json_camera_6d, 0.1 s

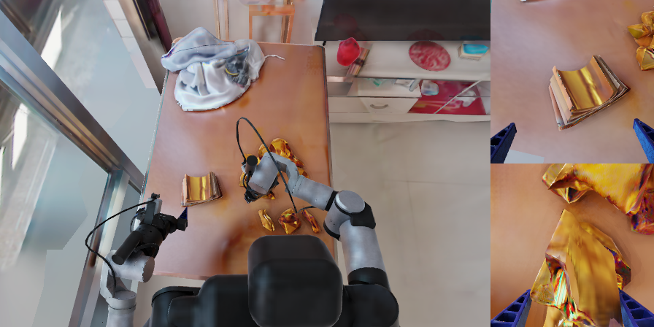R 57 125 1229, -8 30 95, 84 -49 23, 73. L -255 146 1075, 23 -50 84, 97 21 -14, 103. Camera 1258, -2 -39 -92
{"right": {"position": [0.057, 0.125, 1.229], "rotation": [-0.539, -0.815, 0.214, 0.838, -0.494, 0.229], "gripper": 0.073}, "left": {"position": [-0.255, 0.146, 1.075], "rotation": [0.105, -0.843, -0.528, 0.969, 0.207, -0.137], "gripper": 0.103}}

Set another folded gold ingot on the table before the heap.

{"right": {"position": [0.053, 0.124, 1.222], "rotation": [-0.546, -0.813, 0.204, 0.833, -0.501, 0.235], "gripper": 0.071}, "left": {"position": [-0.255, 0.146, 1.075], "rotation": [0.105, -0.843, -0.528, 0.969, 0.207, -0.137], "gripper": 0.103}}
